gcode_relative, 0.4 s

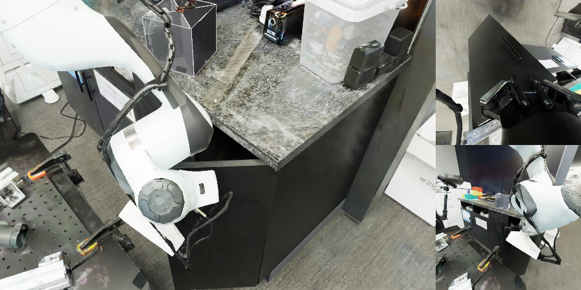R 530 -121 299, 39 51 -77, -35 85 39, 35. Camera 261 -601 1028, 43 53 -73, 78 -62 0

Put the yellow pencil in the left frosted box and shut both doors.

G91 G1 X35.3 Y46.5 Z-2.7 A1.6 B-4.2 C-1.2 S35.6
